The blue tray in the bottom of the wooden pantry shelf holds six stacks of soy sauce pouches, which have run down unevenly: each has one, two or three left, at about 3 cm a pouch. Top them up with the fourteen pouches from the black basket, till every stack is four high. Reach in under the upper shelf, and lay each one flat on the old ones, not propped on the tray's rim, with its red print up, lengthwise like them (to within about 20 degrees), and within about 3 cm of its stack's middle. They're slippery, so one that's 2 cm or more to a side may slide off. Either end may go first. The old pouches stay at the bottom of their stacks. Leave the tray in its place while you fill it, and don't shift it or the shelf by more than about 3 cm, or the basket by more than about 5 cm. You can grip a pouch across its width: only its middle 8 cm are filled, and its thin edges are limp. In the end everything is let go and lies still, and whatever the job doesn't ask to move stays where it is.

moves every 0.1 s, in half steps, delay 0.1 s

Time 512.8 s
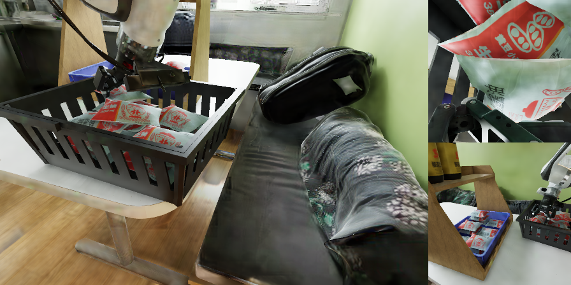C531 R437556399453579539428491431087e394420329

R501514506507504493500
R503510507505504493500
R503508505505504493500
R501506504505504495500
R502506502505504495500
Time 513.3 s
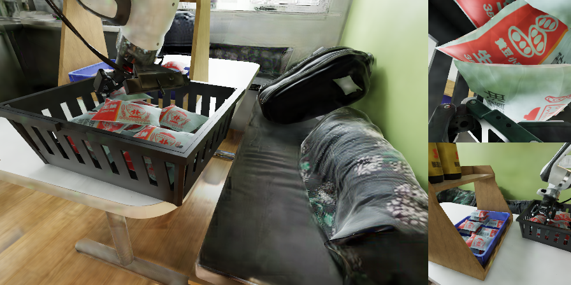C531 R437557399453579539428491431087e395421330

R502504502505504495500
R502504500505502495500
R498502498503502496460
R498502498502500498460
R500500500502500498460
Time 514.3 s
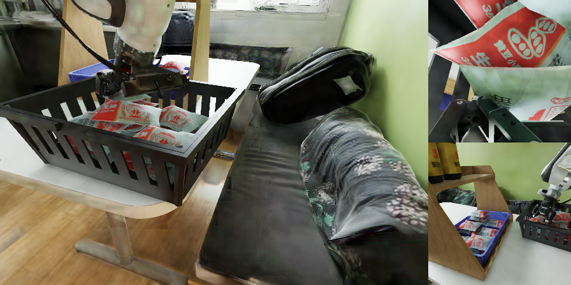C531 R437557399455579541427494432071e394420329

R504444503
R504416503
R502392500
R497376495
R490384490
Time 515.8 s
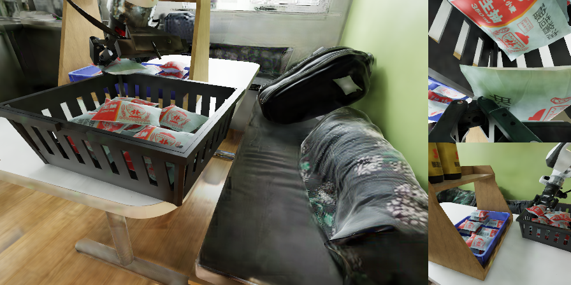C531 R438538399457580542426495433071e387412320

R497496504
R499504504
R499506504
R501508504
R501508504
R502508502
R502506502
R504506503
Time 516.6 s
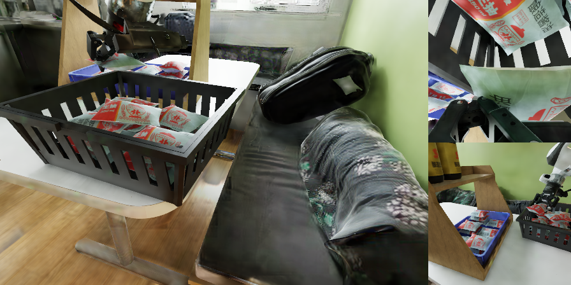C531 R437536399455579542427494432071e387411319

R504504503
R506502503
R506500503
R504500503
hold
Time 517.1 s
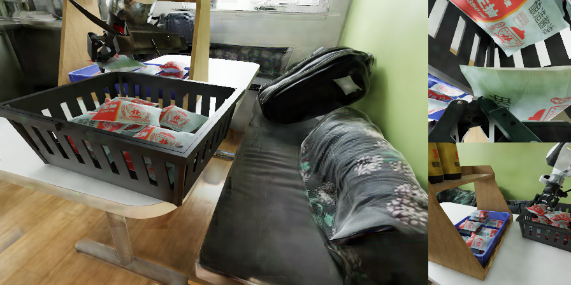C531 R437537399455579541427494432071e387412319

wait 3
R493500515
R485500530
R467500559
R452500585
R435502616
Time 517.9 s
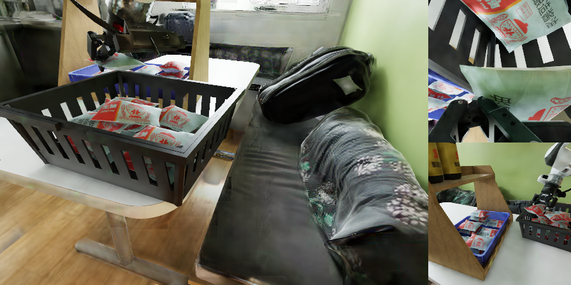C531 R434536404455580540428494431071e386412321

R425502637502506498490
R418504650502526498490
R420504654504546499490
R420502652504562499490
R421502646504570499490
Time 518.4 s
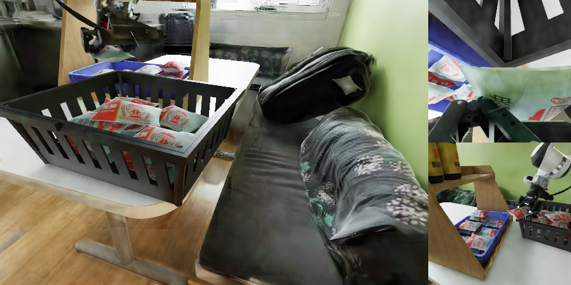C531 R419536432463580548418496443071e381414328

R420502638504576499490
R423502637504578499490
R427502633502576498490
R436504633502572498490
R450504619503564496490
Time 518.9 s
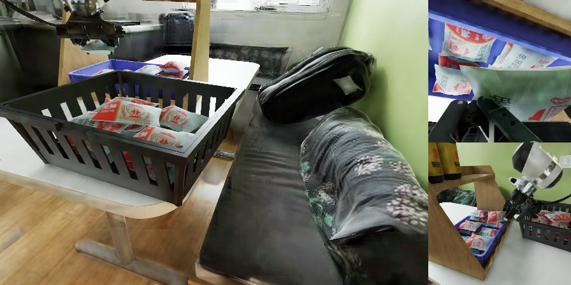C531 R401536457489579560401498484071e371418337

R463506605503558496490
R481508582503544496490
R497506562503534494490
R513502539503522494490
R522496522503514494490
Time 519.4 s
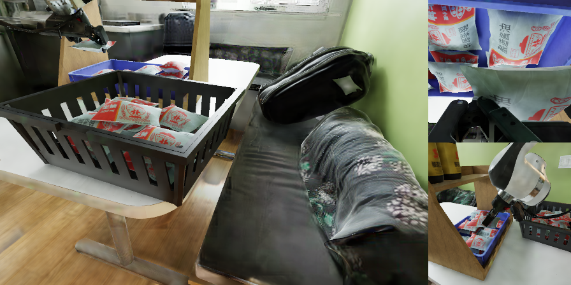C531 R392538472504579561400497509071e363425347

R527494511503510494490
R526490505503508492490
R520492504501506492490
R516492503501504494490
R510496502
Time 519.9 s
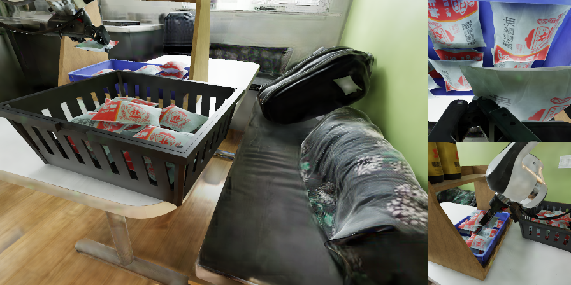C531 R394537473507579561401498513071e361426349

R506500499
R504500499
hold
hold
hold
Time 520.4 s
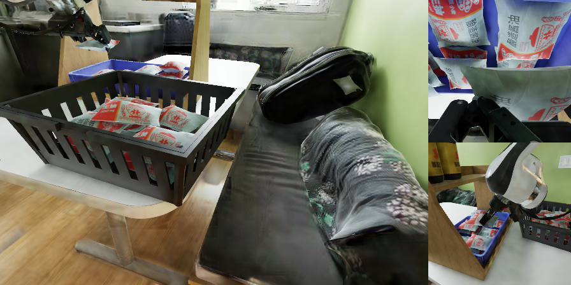C531 R395537474508578562401500514071e360426349

hold
R489508506496500499490
R479518513490500500490
R475538538481500503490
R475554561475498506490
R489572594473500505490
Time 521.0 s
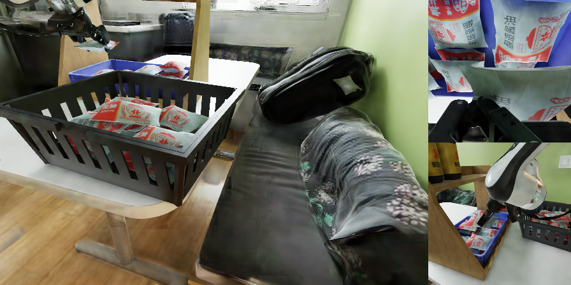C531 R393539476508581557401500514071e356429351

R507584617471500505490
R523594634479500502490
R531600644490500500490
R530600639502500498490
R529598631510500500490
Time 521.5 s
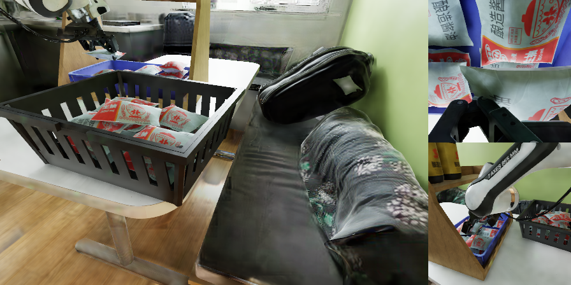C531 R392550494507588547401501513071e352449363

R527586610516500501490
R522572593518498503490
R521550573518500503490
R522532559515500505490
R521518544513500504490
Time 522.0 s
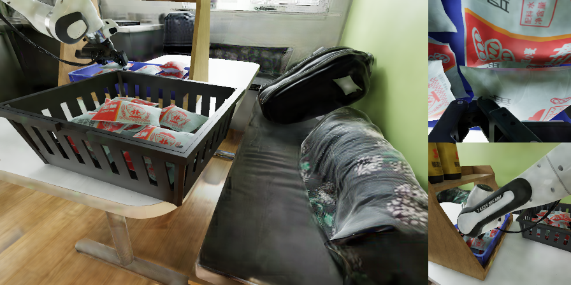C531 R394566510509584554401503513071e357474371

R518508536511500506490
R518502526507502505490
R517500517505502505490
R516498511503502505490
R517500507
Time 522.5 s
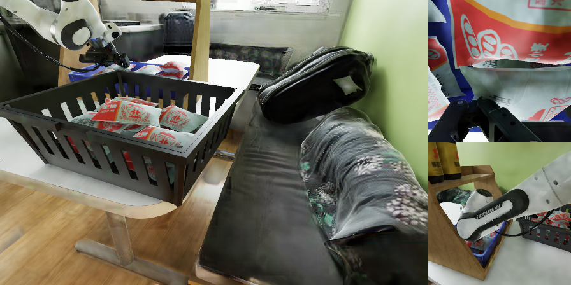C531 R394567514509582557401502512071e359480371

R519500505501502504516
R520500504501502504516
R518502503501502504516
R512502500501500504510
R502508498
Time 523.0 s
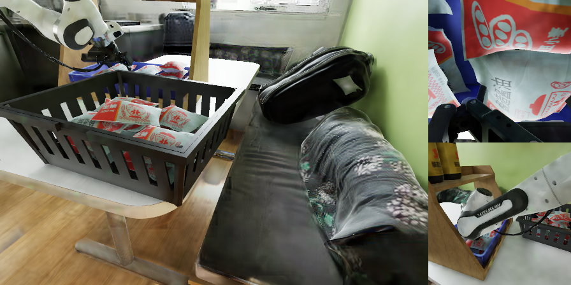C531 R397565516509581558401501514087e361482371

R495516493
R495514493
R495512493
R497508495
R498502498
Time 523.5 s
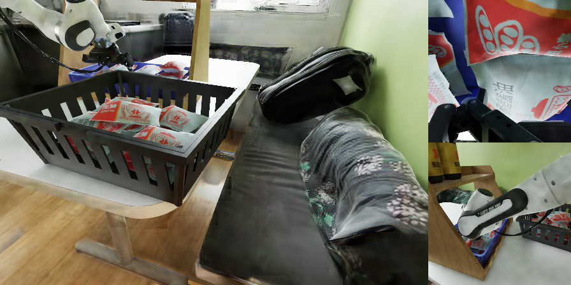C531 R396567515508581558401500514087e362482371

hold
hold
hold
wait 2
R497488485498496500500
R495478473498492500500
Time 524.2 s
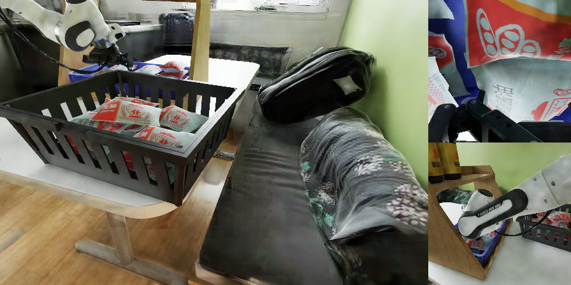C531 R396567515508581558401500513087e362481371

R492458444500484502500
R490438419500476502500
R489416380499464504500
R487402347497456504500
R490396317495450503500
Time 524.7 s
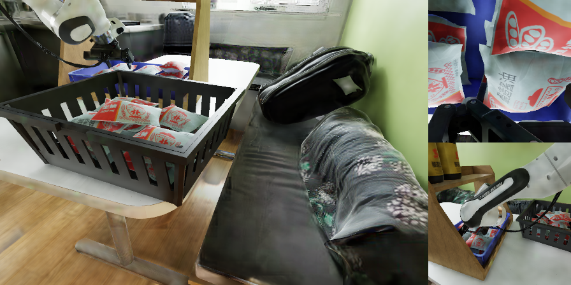C531 R397560509500580560400501498087e365467369

R492396297494446501500
R504414285494444499500
R513432277492442499500
R530454276494442501500
R543468280494442501500
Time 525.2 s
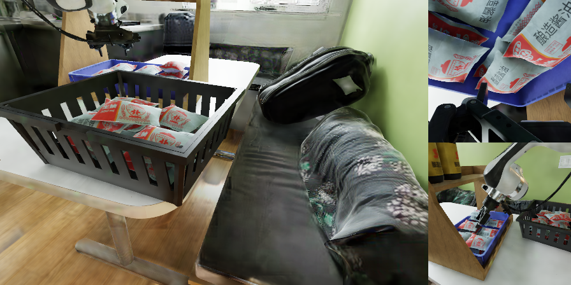C531 R403543482480580557406501465087e380436353

R552476290496444501500
R556482299496446501500
R558486309498446502500
R560490314496444499500
R567494317496444499500
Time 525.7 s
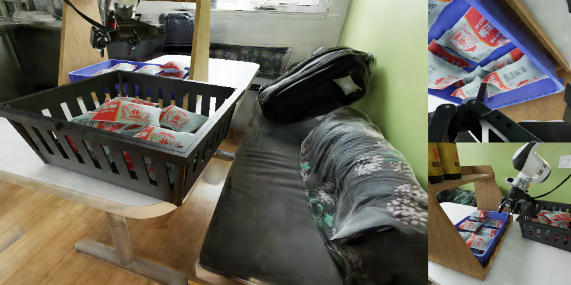C531 R419537446459580544428501431087e390422335

R571498322496444499500
R574500326496446499500
R575502333496446499500
R578504339496446499500
R579504343498444500500
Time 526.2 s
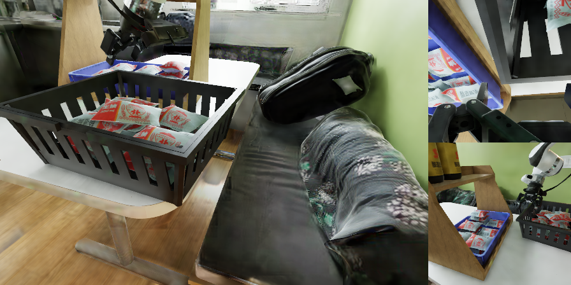C531 R436536414447581526457501410087e397420326

R580512348498444502500
R584520350498444502500
R581534356495446503500
R578542361495448503500
R564548381497454504500
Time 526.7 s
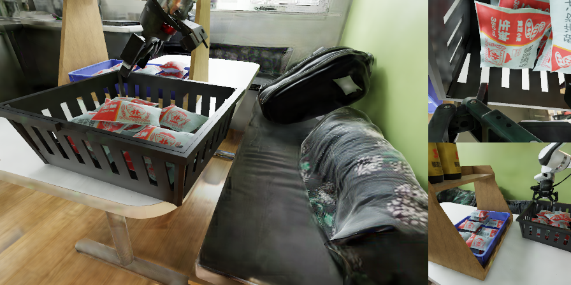C531 R451537387442581508487501401087e404422322

R553552398497460504500
R536546425497470504500e546536490
R524540445495476503500e539530485
R509526471497486504500
R502514488497492504500
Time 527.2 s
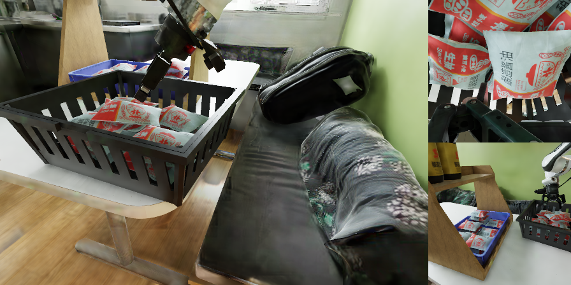C531 R460544370442581495509500400087e411427320

R497508495
R494506499
R492506499
R492506499
R494506499
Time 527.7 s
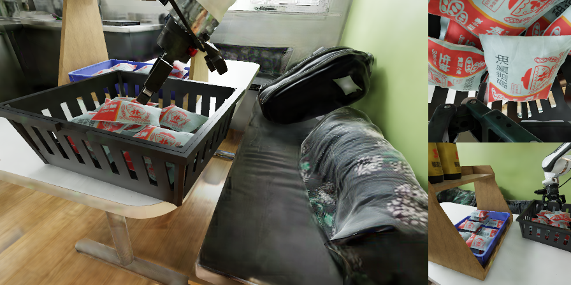C531 R460545369441581493512500401087e413429319

R498506500
hold
hold
hold
hold
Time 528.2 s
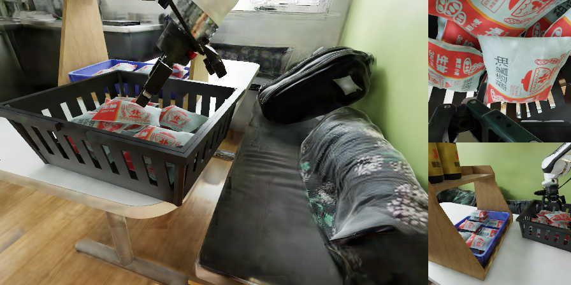C531 R460546369441580493512500401087e414429319

hold
hold
hold
hold
hold
R497504495501500496500
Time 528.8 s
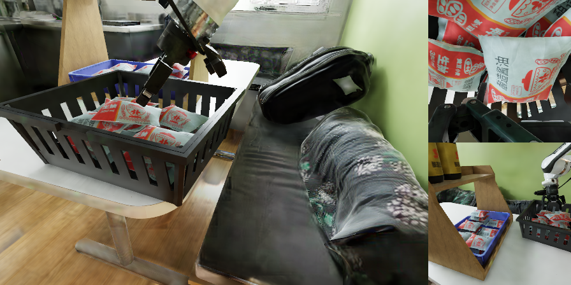C531 R460546369441580493512499401087e414429319

R493510493501498492500
R485526493501498492500
R479540492501500492500e497488481
R473548493503500494500e502490476
R473550493503500494500
R477546492
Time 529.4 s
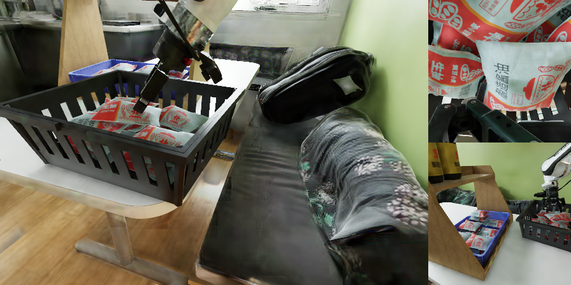C531 R458550369442581492513499401087e414429318

R481544495
R484536497e510500479
R488530498e512500476
R492524499
R496520497
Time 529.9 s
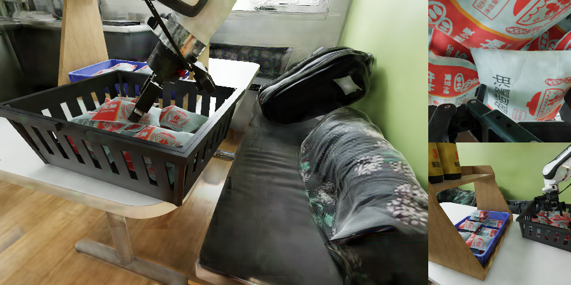C531 R455555368442581492513499401087e416430316

R496518497
R496516499e508500479
R496514501e510500477
R496512499
R498512500
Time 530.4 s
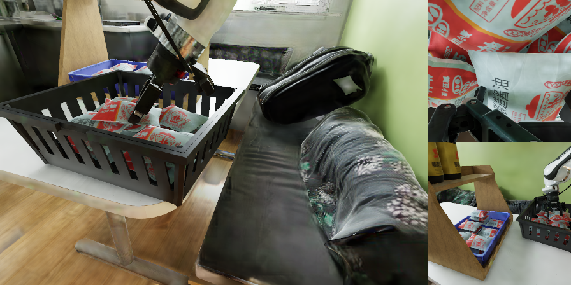C531 R455556368443581492513499401087e418430313

R496512497
R496508499500500498460e509502481
R496504501500500498460e512504478
R498500502500500500460
R498500500500502502460
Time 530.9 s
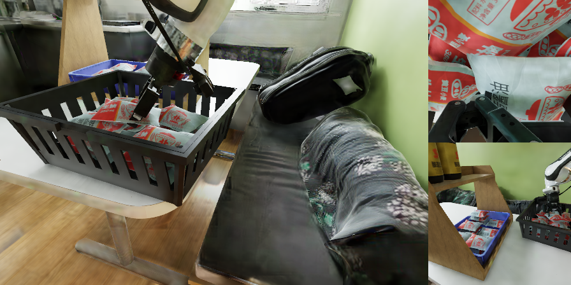C531 R455557368444583493512500401073e419431310

R498502500500500502460
R498500500500500502460
R498488500500500502460e507502481
R498474500e504496476
R498444500
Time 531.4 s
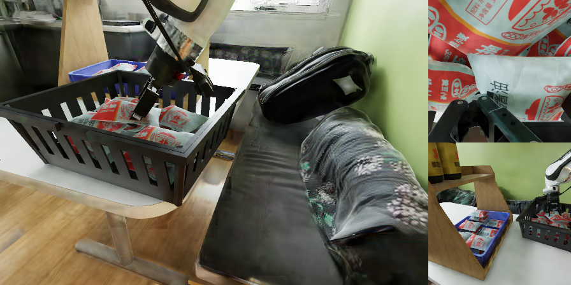C531 R455557368444583493512500401071e419430308

R500414498
R501392496
R501374494
R499382496e461454481
R496394497e467462482
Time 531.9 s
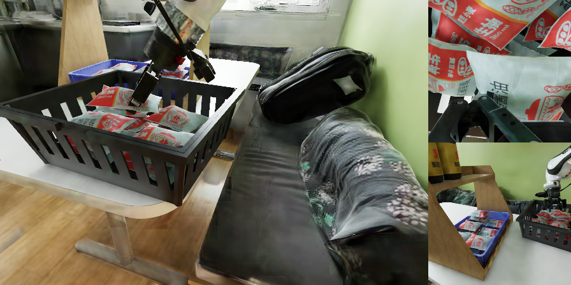C531 R455548368444583494512500401071e418428304

R494424497
R495448493
R495466493
R493470495
R492472497
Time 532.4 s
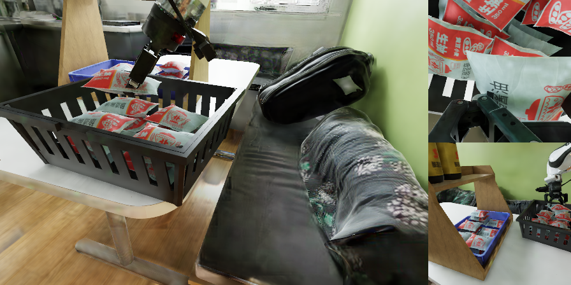C531 R456540368445583494511501401071e415424302

R492472497
R496472499
R500476500
R500482502
R499490504
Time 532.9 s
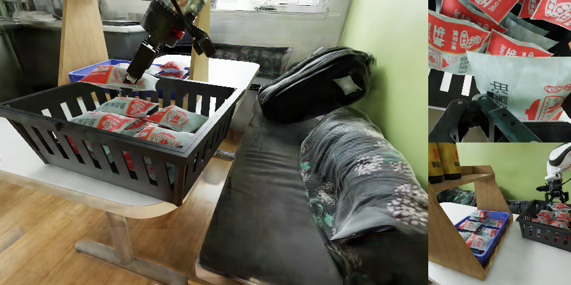C531 R455537367444582492512499401071e414424302

R497498504
R497502504
R500504502
R500506500
R500506500
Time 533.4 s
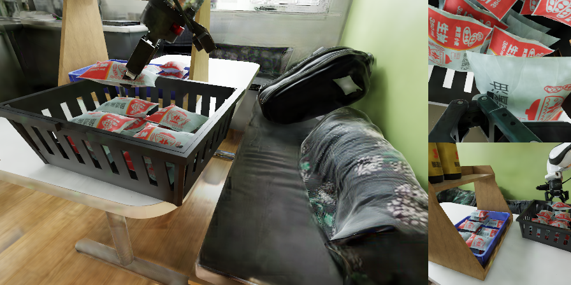C531 R455536368443582493512500401071e414423302

R500506500
R500506500
R500506500
R500504500
R500504500
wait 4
R493500517501504496490
R484502534501510494490
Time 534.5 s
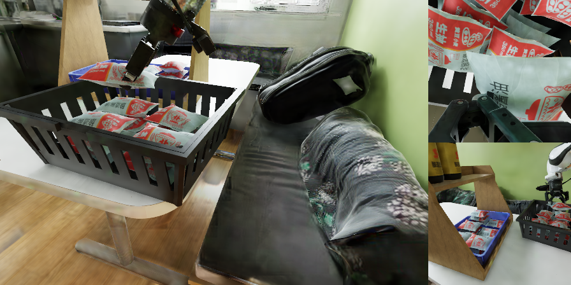C531 R454536368443582493511500401071e414423303

R466502565500524490490
R449504590499534486490
R434502610495544481490
R424500618494550479490
R416498627490558478490
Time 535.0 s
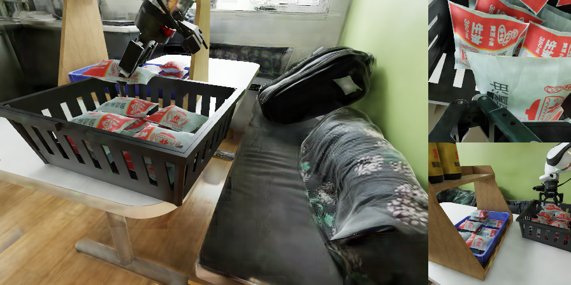C531 R448538383445584505494502400071e412422305

R414498631490562478490
R411500634487564479490
R413500637489566480490
R414502639489568482490
R416502641491568484490
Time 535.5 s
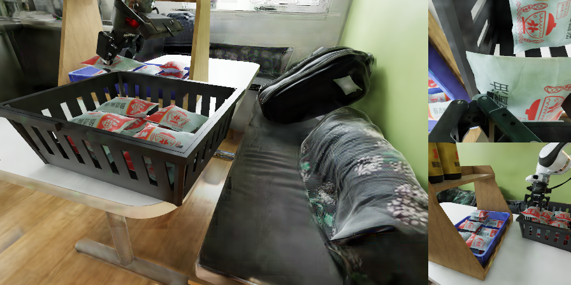C531 R432538411458589520457500410071e403418312

R419502644494570489490
R423502649496570491490
R428506652499570496490
R429510658501568496490
R434512665504568499490
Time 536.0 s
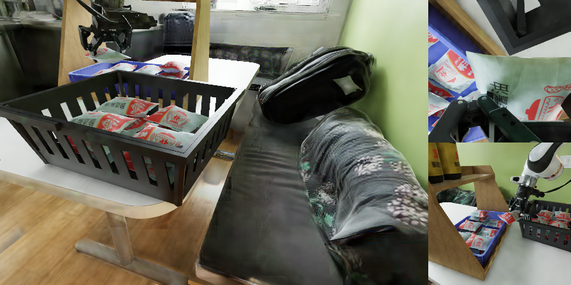C531 R415539437473591531423498436071e396418324

R438514674506566499490
R441516680510566500490
R445518685514566499490
R450522688517566497490
R451526692519566495490
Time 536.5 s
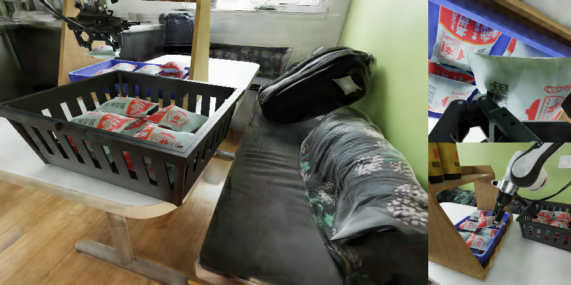C531 R401541465486590542403497475071e388426341

R467532687519558493490
R479536685519552493490
R494540672518536491490
R508542662516524491490
R513544643512512490490
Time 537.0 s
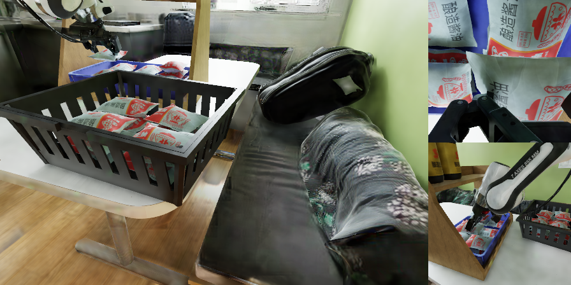C531 R394549492502587549400497509071e374442359

R516544627510506492490
R516536604508502491490
R513526586508500491490
R508516567506500491490
R503506553505500493490
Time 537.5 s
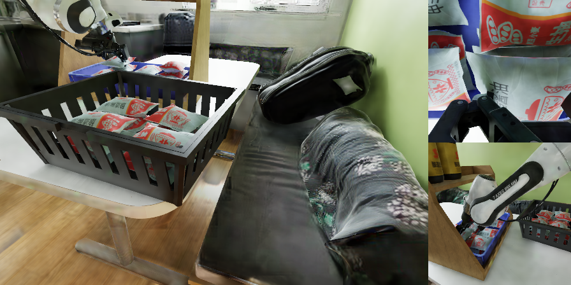C531 R396558507504586551401497514071e372462368

R501498541505498493490
R499498530503498492490
R498500524503498492490
R498500520503498492490
R499500518503500492516
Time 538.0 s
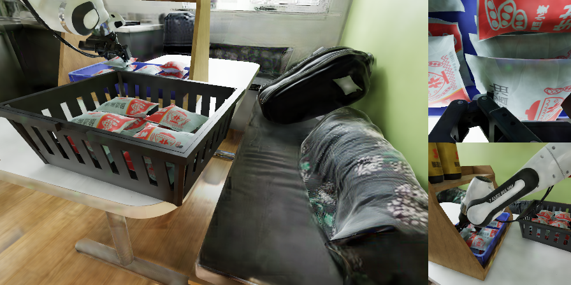C531 R396558511504585552401497514071e372468369

R497500516503500492516
R498500514501500494516
R498498510501500494510
R499502504
R501508496
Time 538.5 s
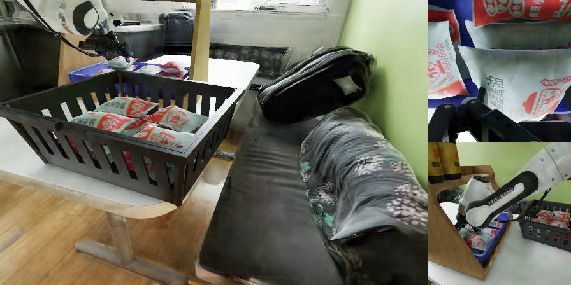C531 R396557514507584554401500513087e372471369

R503508494
R501506494
R501502496
hold
hold
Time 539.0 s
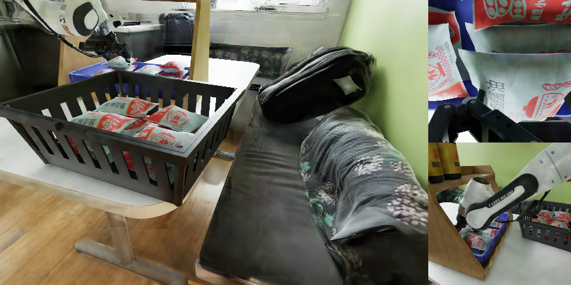C531 R396558514508584553401500513087e371471370

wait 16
R499494484
R495488469
R492470440
R489454415
R490438386495508503500
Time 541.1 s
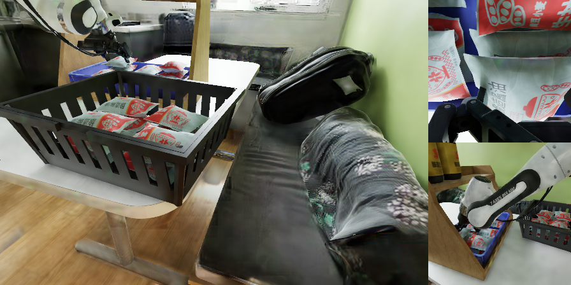C531 R396557511508585553401501514087e371465368

R488426364487516504500
R495412347477534506500
R501404336468550508500
R514410322463560514500
R525418315462566518500
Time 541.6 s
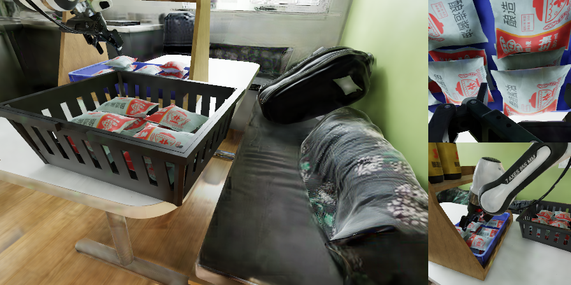C531 R397543490514590540405501531087e366441359

R544438313468568519500
R555454315473568517500
R563470320479568515500
R564480325485568514500
R565486331492568509500
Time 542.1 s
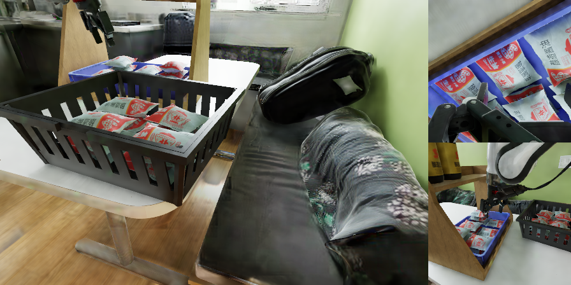C531 R409532458516598515428501569087e362422345

R564490333497568504500
R564496335503566496500
R560502336506566491500
R556518343511566484500
R553532349512566478500
